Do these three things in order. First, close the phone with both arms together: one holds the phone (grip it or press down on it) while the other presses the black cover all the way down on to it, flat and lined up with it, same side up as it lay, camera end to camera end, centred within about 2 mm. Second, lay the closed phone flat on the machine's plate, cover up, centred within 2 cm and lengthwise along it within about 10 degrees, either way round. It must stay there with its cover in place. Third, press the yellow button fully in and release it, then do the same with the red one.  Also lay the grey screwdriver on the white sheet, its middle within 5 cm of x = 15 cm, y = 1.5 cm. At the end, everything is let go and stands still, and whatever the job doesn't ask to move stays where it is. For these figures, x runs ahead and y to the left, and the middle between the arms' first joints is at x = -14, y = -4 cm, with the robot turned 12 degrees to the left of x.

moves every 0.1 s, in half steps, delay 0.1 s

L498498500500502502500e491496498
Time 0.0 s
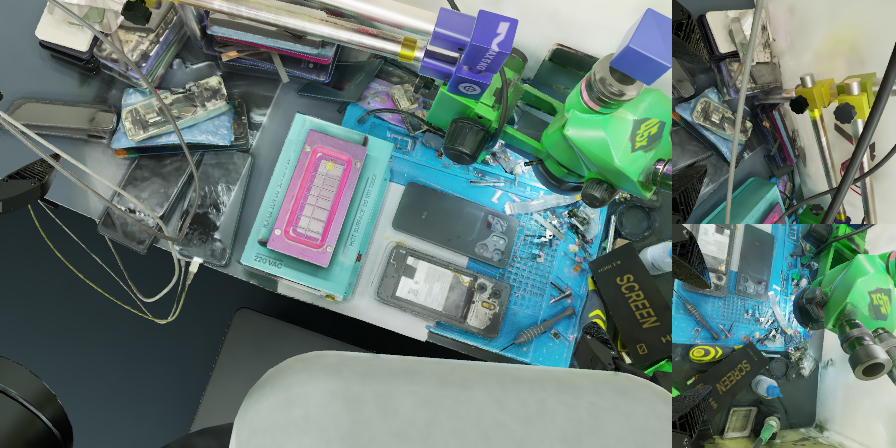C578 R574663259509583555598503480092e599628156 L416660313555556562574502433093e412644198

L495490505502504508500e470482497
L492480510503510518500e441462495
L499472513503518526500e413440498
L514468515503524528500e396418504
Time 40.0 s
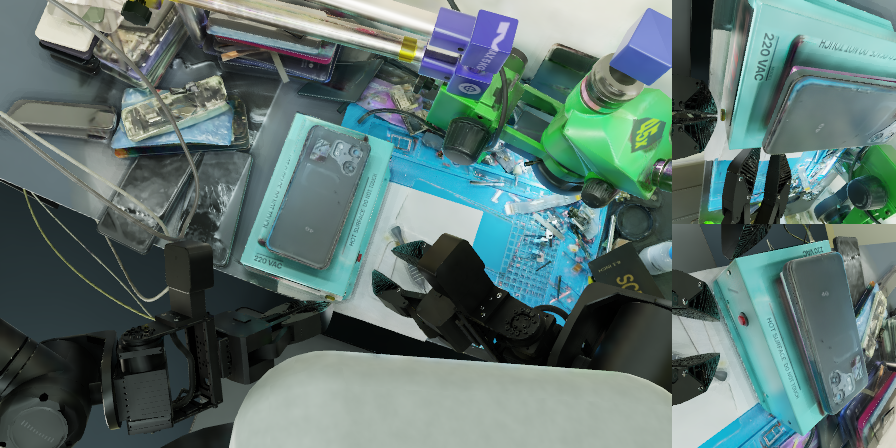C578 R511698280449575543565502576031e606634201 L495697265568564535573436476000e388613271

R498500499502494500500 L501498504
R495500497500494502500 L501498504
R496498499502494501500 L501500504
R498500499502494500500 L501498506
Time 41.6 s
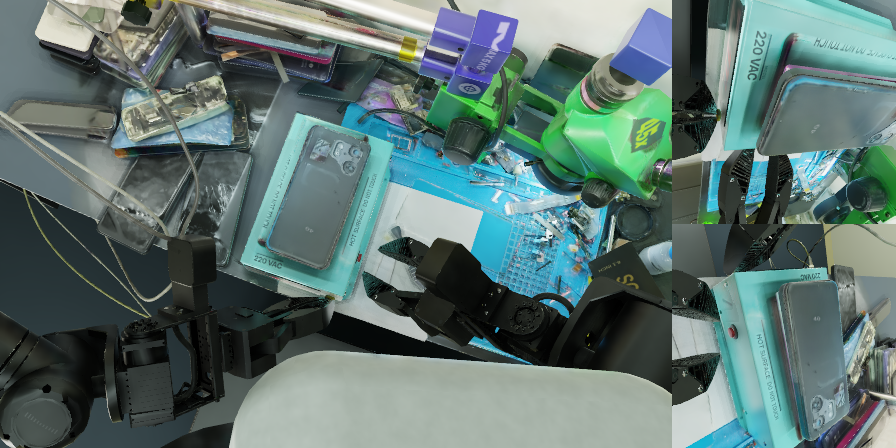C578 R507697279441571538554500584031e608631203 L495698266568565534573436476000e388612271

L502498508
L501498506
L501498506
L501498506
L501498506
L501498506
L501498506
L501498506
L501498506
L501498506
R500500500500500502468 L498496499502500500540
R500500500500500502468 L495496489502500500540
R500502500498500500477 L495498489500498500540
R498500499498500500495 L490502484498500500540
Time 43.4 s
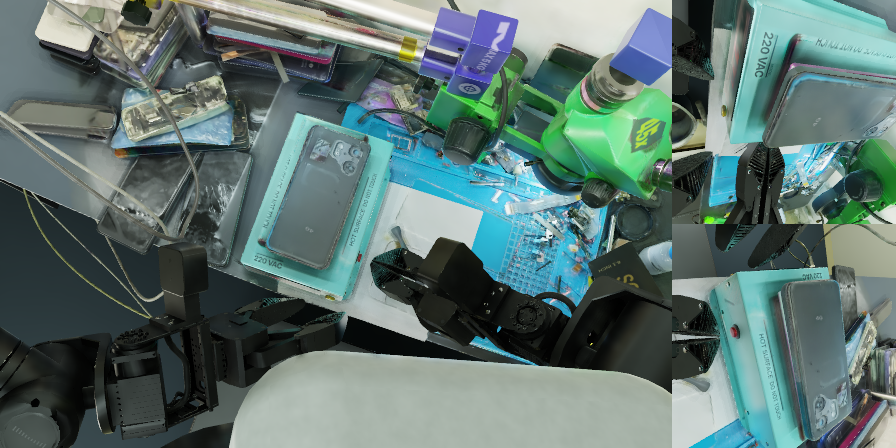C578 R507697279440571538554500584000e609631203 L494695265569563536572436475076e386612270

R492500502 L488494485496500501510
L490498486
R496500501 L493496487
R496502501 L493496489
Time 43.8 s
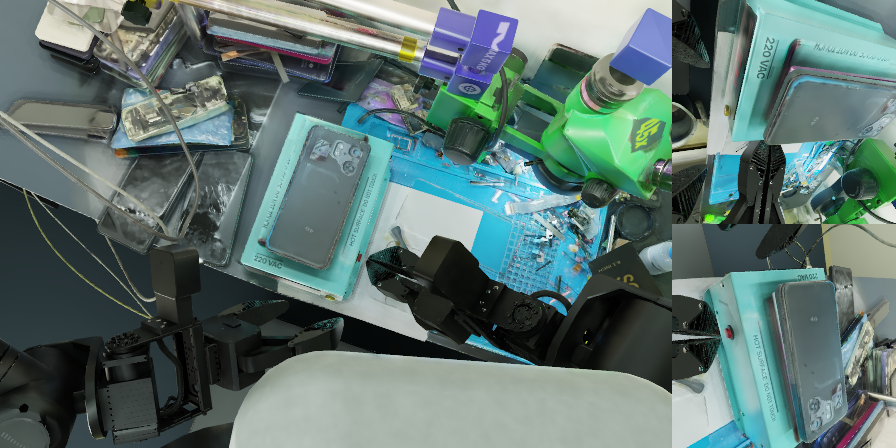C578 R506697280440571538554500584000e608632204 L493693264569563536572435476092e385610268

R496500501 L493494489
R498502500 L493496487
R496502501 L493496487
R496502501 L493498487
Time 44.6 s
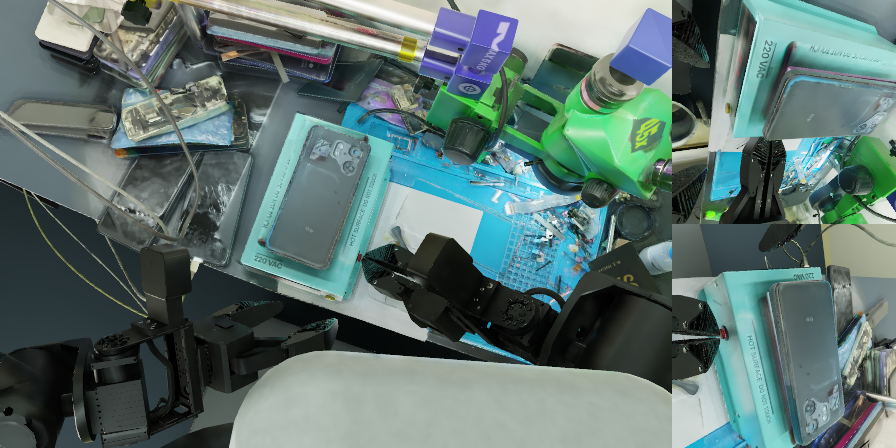C578 R505697280440571538554500584000e607633205 L491691264569564536572435476092e382607266

L495498489
R496500501 L495498489
L495500489
L497500488
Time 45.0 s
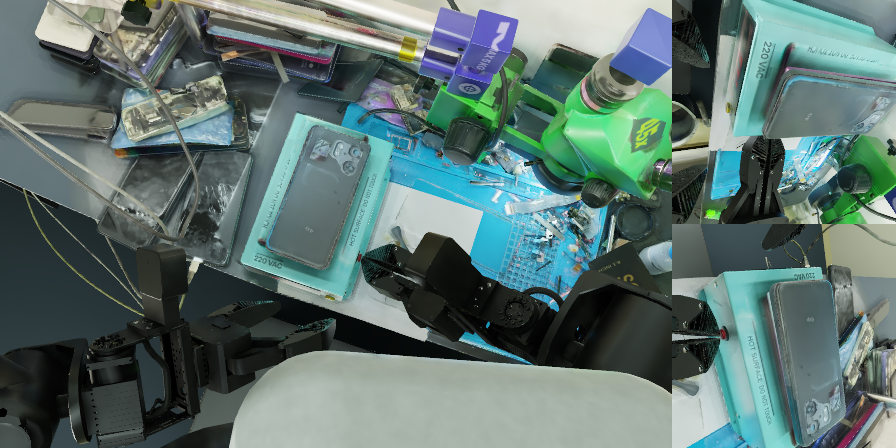C578 R505697280440571538554500584000e607633205 L490690264568564536572436476092e381606266

R494500501 L497502488
R492500502 L498502490
R490498501 L498504490
R490496501 L498504490
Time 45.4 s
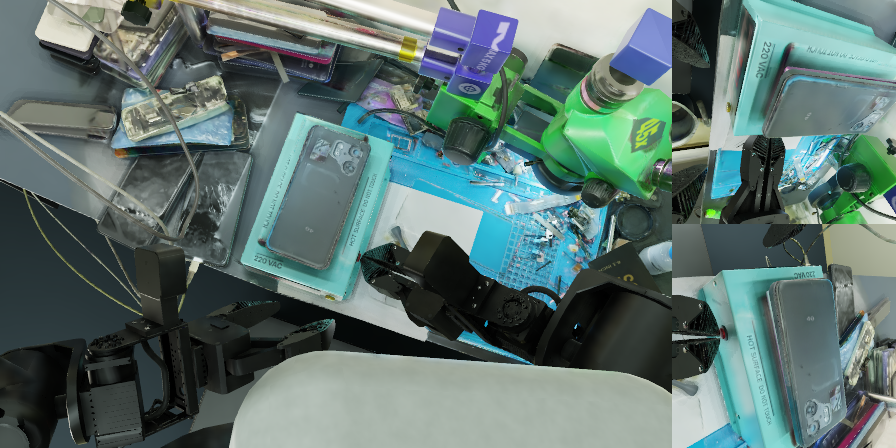C578 R504698281441571538554500584000e606633206 L490689263569564536572436476092e381605265

R492496500 L498502492
R494496500 L499502494
R494496500
R494496500
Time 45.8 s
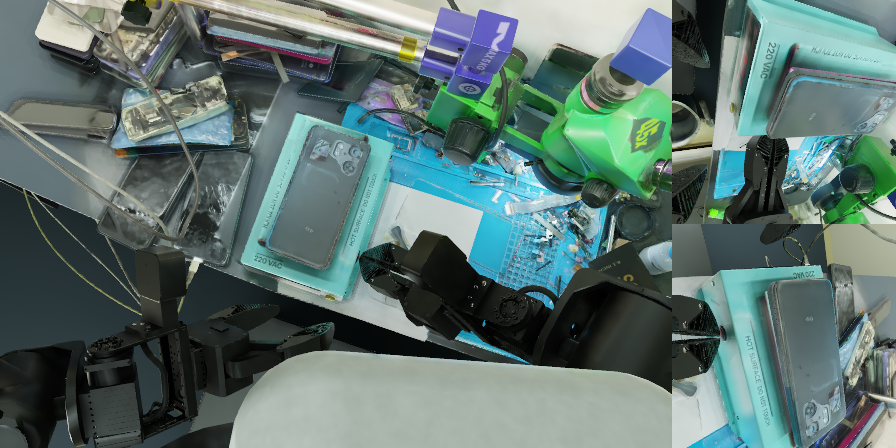C578 R504698281441571538554500584000e606634206 L490690262568564535573436476092e381605265

R494496500
R494496500
R494496500
R494496500
R494496500
R494496500
R494496500
R494496500
R494496500
R494496500
R503494497500498502540
R513492495500498502540
R511494495502500501540
R517494496501502498540
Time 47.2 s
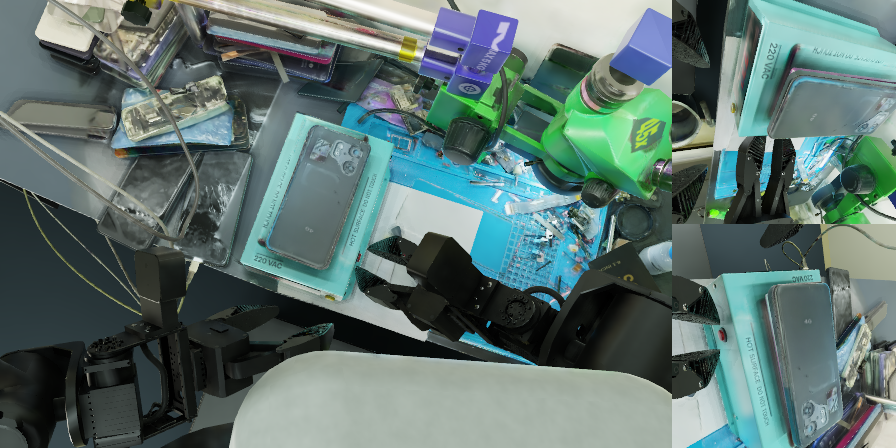C578 R504696280439570537553501585030e607633205 L490690262568564535573436476092e381605265

R523492494500502498540
R524484496500500498540
R522482498500500498532
R518478499500500498519
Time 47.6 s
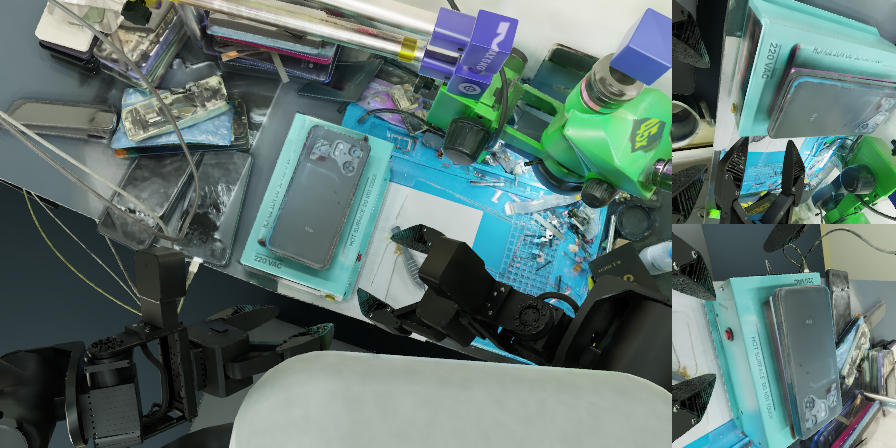C578 R507694279440570537553501585078e609630204 L490690262568564535573436476092e381605265

R521478501501502498509
R518478499
R520480499
R515490500
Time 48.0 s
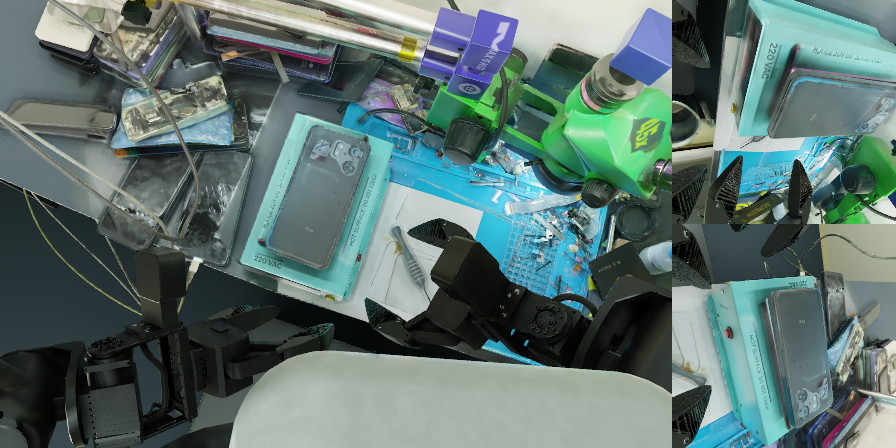C578 R509689278440570538553500585092e611628203 L490690262568564535573436476092e381605265

R511498503
R509502502
R509502502
R509502502
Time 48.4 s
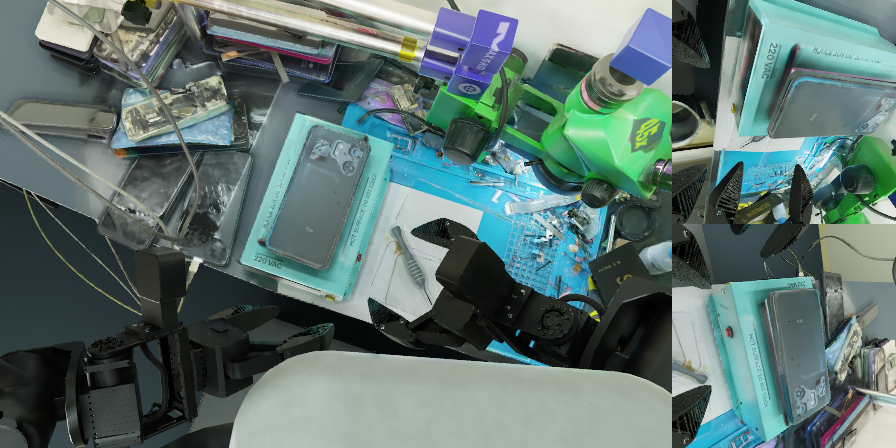C578 R510688278440570538553500585092e612627203 L490690262568564535573436476092e381605265

R506502500
hold
hold
hold
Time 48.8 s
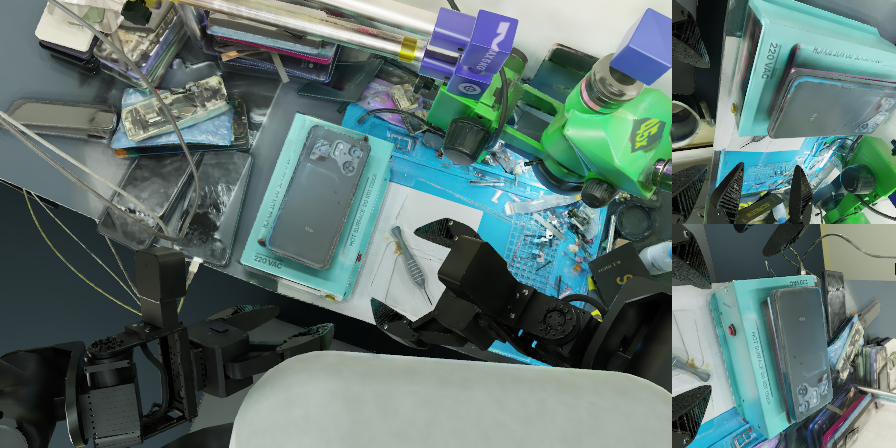C578 R511688278440571538554500584092e612627202 L490690262568564535573436476092e381605265

hold
hold
hold
hold
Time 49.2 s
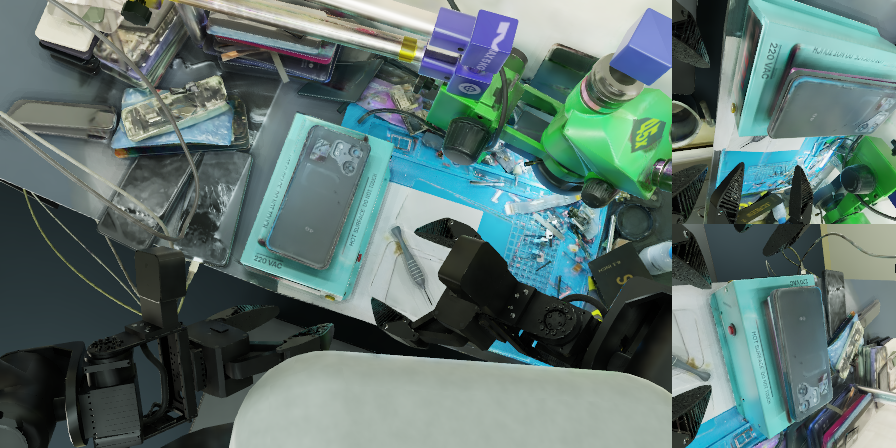C578 R511688278440571538554500584092e612627202 L490690262568564535573436476092e381605265

hold
hold
hold
hold
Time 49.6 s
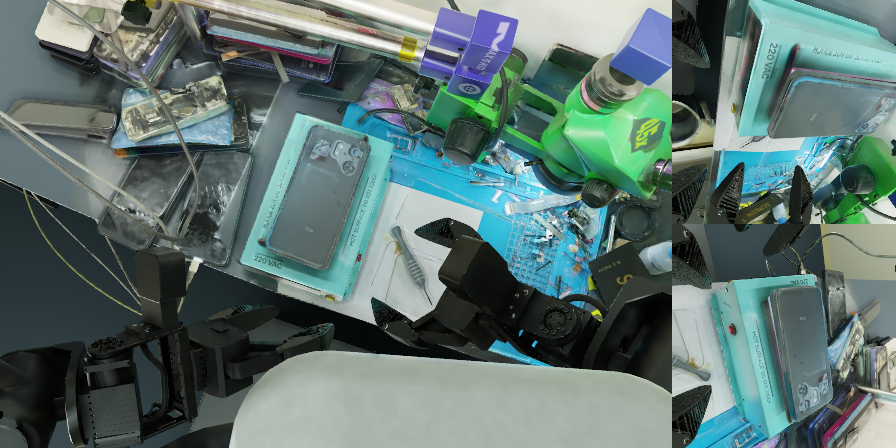C578 R511688278441571538554500584092e612627202 L490690262568564535573436476092e381605265

hold
hold
hold
hold
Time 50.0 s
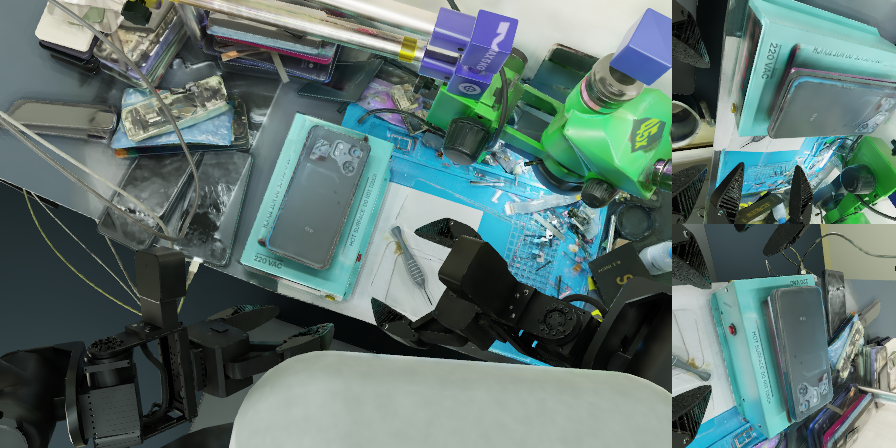C578 R511688278441571538554500584092e612627202 L490690262568564535573436476092e381605265

done
